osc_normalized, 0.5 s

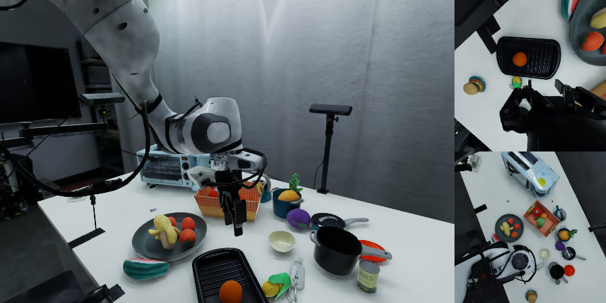R 509 -64 135, -6 -11 -99, 45 88 -13, 66. Camera 110 -418 499, 71 65 -27, 66 -75 -5

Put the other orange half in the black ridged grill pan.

[0.367, 0.244, 0.090, 0.164, -0.024, 0.146, -0.48]
